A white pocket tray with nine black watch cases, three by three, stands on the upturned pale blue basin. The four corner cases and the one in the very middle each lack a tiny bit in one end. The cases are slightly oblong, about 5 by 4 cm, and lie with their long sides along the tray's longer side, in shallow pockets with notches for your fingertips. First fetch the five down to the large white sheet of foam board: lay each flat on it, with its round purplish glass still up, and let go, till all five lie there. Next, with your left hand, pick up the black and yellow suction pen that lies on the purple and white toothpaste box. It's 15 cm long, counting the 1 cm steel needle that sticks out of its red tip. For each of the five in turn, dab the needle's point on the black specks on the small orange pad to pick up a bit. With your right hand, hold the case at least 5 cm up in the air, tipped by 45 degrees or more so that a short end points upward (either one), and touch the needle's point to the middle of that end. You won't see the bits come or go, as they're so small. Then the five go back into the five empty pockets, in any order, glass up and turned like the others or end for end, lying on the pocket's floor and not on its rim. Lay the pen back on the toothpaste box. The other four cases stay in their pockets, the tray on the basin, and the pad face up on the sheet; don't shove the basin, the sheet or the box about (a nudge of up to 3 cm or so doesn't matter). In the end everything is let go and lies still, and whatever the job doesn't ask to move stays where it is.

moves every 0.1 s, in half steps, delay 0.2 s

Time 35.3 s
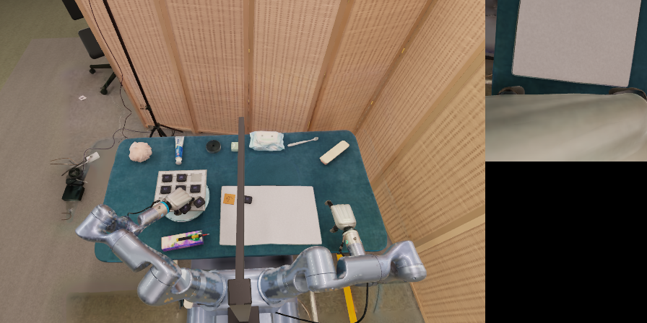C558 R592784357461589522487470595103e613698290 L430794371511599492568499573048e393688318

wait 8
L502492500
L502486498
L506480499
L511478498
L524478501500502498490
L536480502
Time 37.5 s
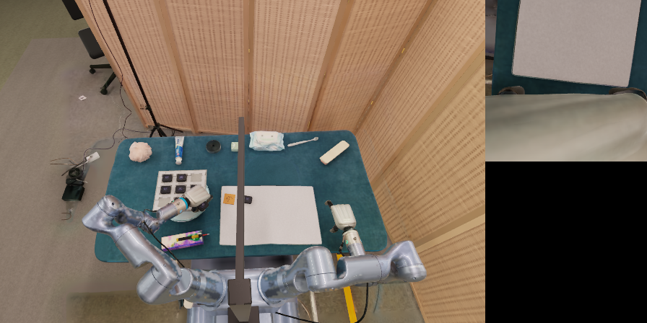C558 R592784357461589522487470595103e613698290 L454788372510599491574499568048e400685325

L576514498498506498490
L574516499498506498490
L571520501498506498490
L569522504500506500490
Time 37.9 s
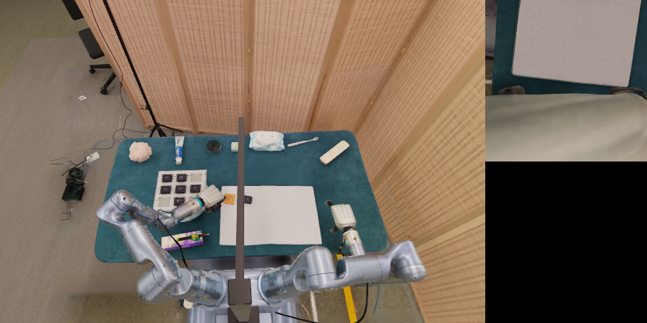C558 R592784357461589522487470595103e613698290 L469790371510599490576499565048e407689332

L569524502500506500490
L571524501500506498490
L569524502
L569526502500504498490
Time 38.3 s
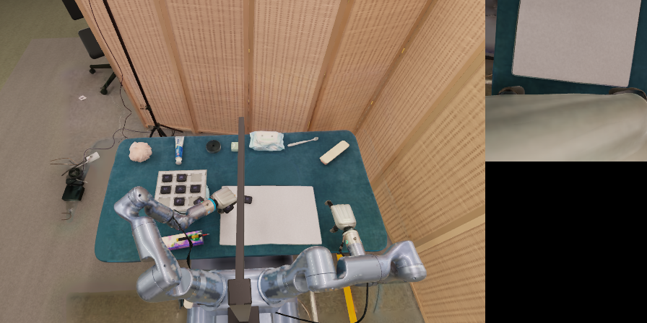C558 R592784357461589522487470595103e613698290 L483795372509599490579499561048e416695337

L569524500500506498490
L569524500500506500490
L569526500500506500490
L569526500500506500490
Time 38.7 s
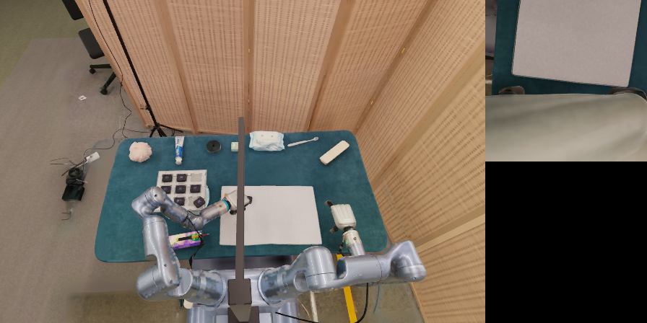C558 R592784357461589522487470595103e613698290 L497800372509599490581499558048e427702341

L567526500500506500490
L569526500498506500490
L541516499
L533518499500504498490
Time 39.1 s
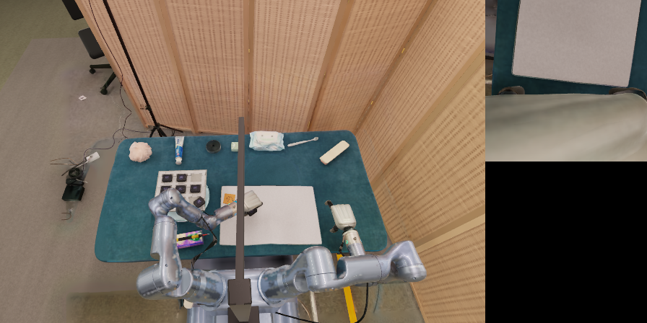C558 R592784357461589522487470595103e613698290 L510806373508599489584499555048e437707342

L534524503
L537526498
L523516499
L512516501498502500490
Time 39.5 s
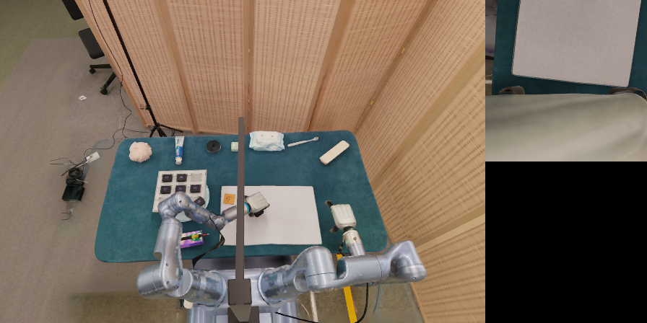C558 R592784357461589522487470595103e613698290 L517810372508599490585498553048e442712341

L510518502
L508520500
L507518497
L506514499
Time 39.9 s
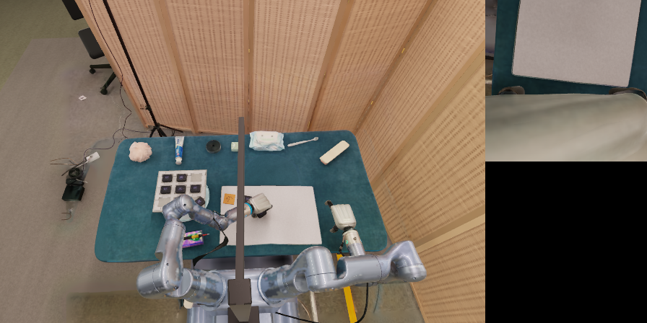C558 R592784357461589522487470595103e613698290 L519813373508599489586499552048e445715340

L504508501
L500510500
L500514500
L500514500
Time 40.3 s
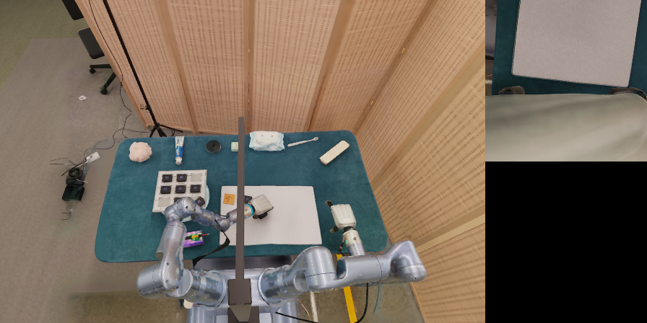C558 R592784357461589522487470595103e613698290 L520815373508599489585499552048e446717339

L500508500
hold
hold
hold
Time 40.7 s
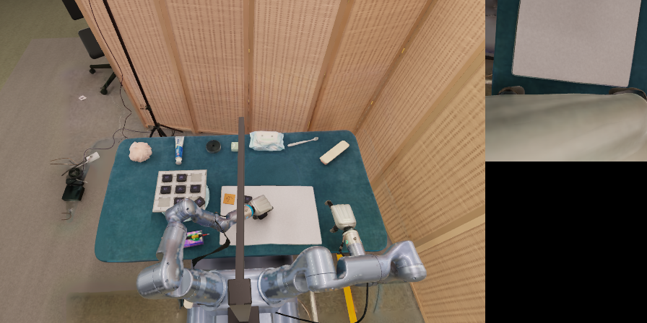C558 R592784357461589522487470595103e613698290 L520817372508599489586499552048e446719338

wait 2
L500500500500500500522
L500500500500500500522
L500500500500500500509
hold
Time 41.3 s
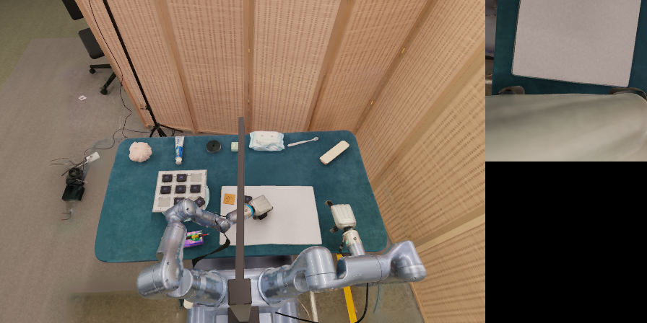C558 R592784357461589522487470595103e613698290 L520817372508599489585499552056e446719338

hold
hold
L498486500
L496472501
L485460505
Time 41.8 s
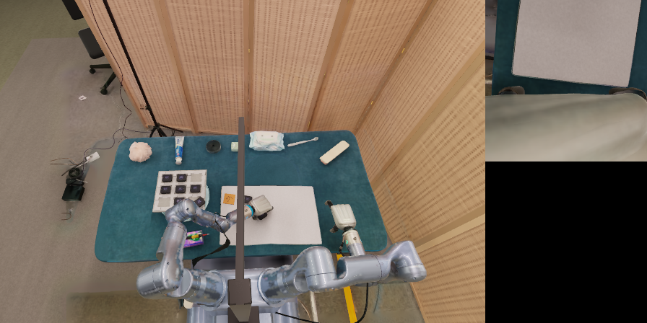C558 R592784357461589522487470595103e613698290 L520816372508599488585499552056e445717339

L472454506
L456458507
L443464506502498500500
L437468507
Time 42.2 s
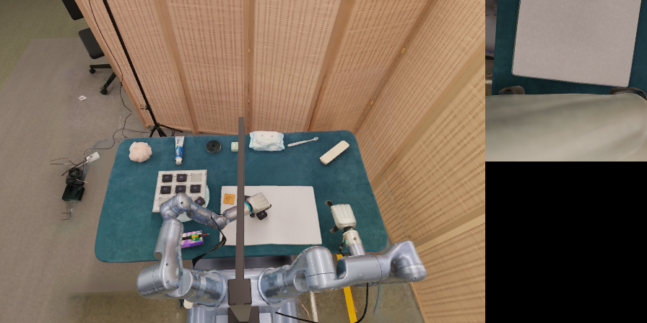C558 R592784357461589522487470595103e613698290 L515808373509599489585499552056e440711341

L437470507500498500500
L437472507
L438472505500498502500
L436472505
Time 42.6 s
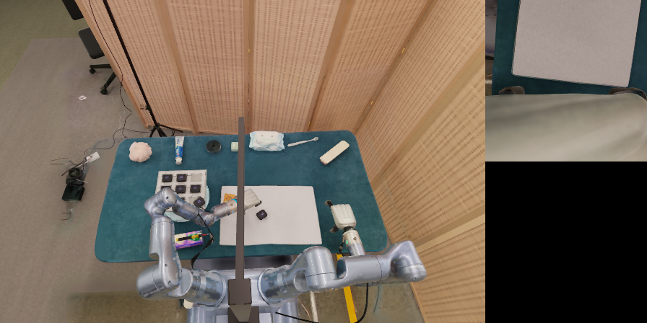C558 R592784357461589522487470595103e613698290 L502802374509599489585498553056e429704341

L436472505502498500500
L436474505
L436474505500498500500
L435472507
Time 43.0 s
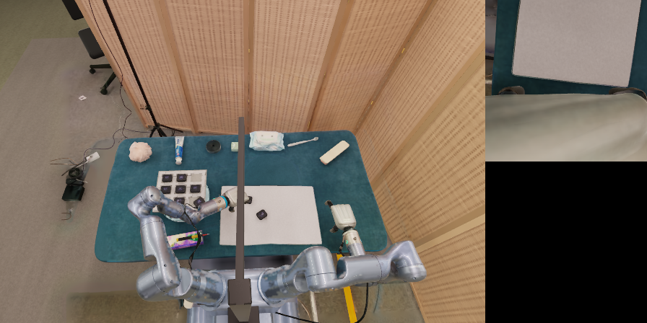C558 R592784357461589522487470595103e613698290 L490796375509599489584498555056e419697338

L438472505500498500500
L438472505
L438474505502498502500
L435478507
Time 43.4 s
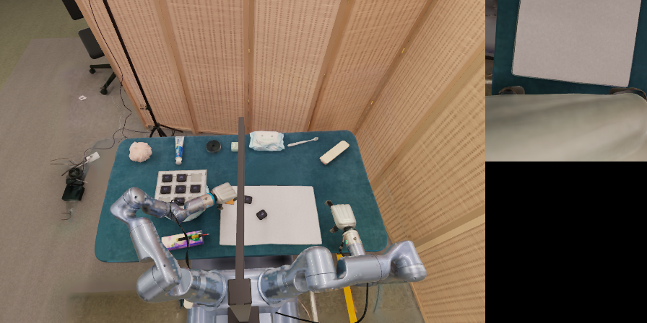C558 R592784357461589522487470595103e613698290 L477791376510599488583498556056e410691334

L434482504
L429488507502500502500
L430492510
L458496505
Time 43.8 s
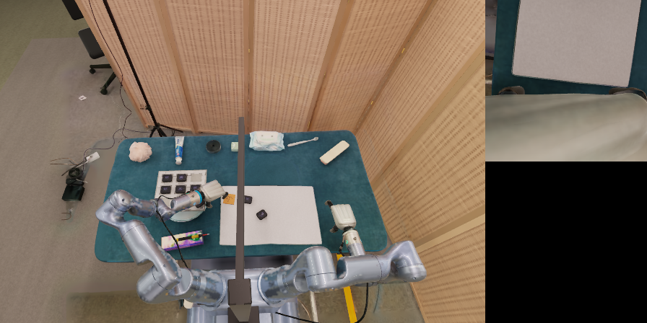C558 R592784357461589522487470595103e613698290 L464787377510599488582499557056e404686329

L462498504503500503500
L462498504
L456502505
L473500502502500500500
